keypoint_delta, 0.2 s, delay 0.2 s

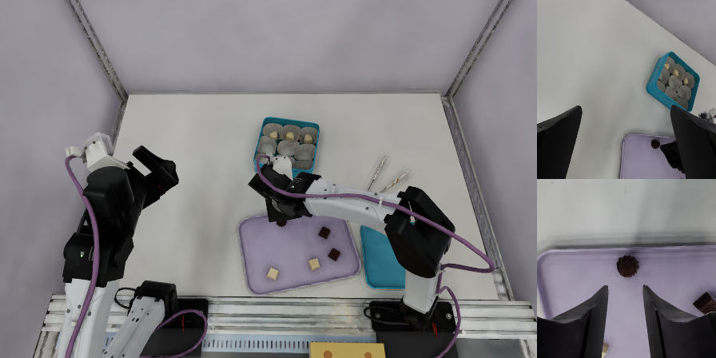R 8 890 411, -11 88 47, 98 3 18, 34. L -265 653 396, -8 37 92, 85 -46 26, 86. Camera 965, -3 86 50, 100 3 0

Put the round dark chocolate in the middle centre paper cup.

R498505495514500507505497502 L500500500
